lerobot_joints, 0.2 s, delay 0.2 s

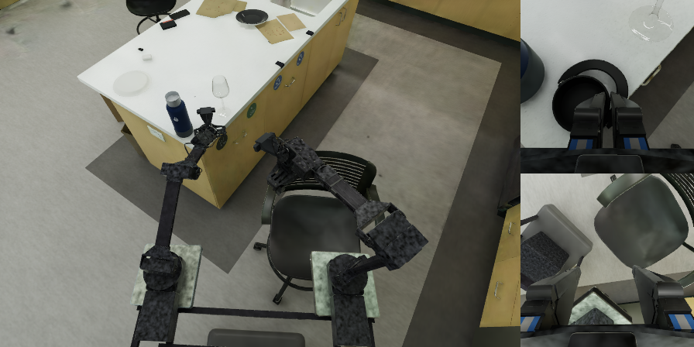R joints 37 -7 13 1 81 -10, 259 -97 299, 0 5 -100, 73 -68 -3, 68. L joints -7 67 -42 39 22 -48, 713 245 24, 73 13 -67, 17 -98 0, 6. Camera -177 -20 1112, 51 1 -86, 2 -100 0
{"right_j1.pos": 37.4, "right_j2.pos": -6.9, "right_j3.pos": 12.9, "right_j4.pos": 1.3, "right_j5.pos": 81.0, "right_j6.pos": -10.2, "right_grip.pos": 99, "left_j1.pos": -6.6, "left_j2.pos": 66.9, "left_j3.pos": -42.2, "left_j4.pos": 38.8, "left_j5.pos": 22.1, "left_j6.pos": -48.3, "left_grip.pos": 8}

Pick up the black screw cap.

{"right_j1.pos": 37.4, "right_j2.pos": -6.9, "right_j3.pos": 12.9, "right_j4.pos": 1.3, "right_j5.pos": 81.0, "right_j6.pos": -10.2, "right_grip.pos": 99, "left_j1.pos": -6.6, "left_j2.pos": 60.9, "left_j3.pos": -39.5, "left_j4.pos": 34.4, "left_j5.pos": 24.7, "left_j6.pos": -43.8, "left_grip.pos": 0}
